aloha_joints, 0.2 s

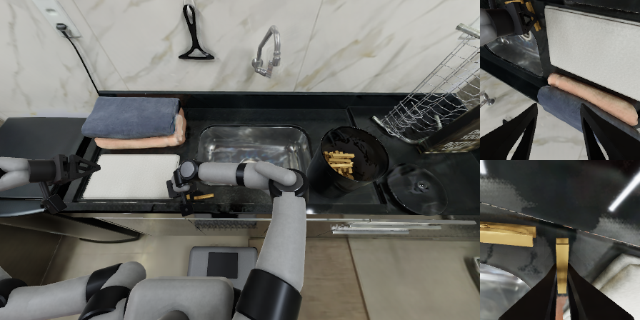R joints -77 16 -83 -100 -38 -25 -64, 399 111 13, 19 7 -98, -32 95 0, 10. L joints 52 97 93 -94 50 -86 -99, 377 341 236, 43 -46 -78, 0 86 -51, 49. Torso joints 590. Base. Camera 132 -109 749, 48 0 -87, 1 -100 0
[0.902, 1.690, 1.631, -1.638, 0.879, -1.502, -1.725, 0.54, -1.351, 0.283, -1.450, -1.751, -0.655, -0.433, -1.125, 0.12, 0.590, 0.000, 0.000, 0.000]

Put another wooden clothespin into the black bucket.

[0.902, 1.690, 1.631, -1.638, 0.879, -1.502, -1.725, 0.55, -1.351, 0.285, -1.450, -1.755, -0.655, -0.433, -1.125, 0.00, 0.590, 0.000, 0.000, 0.000]
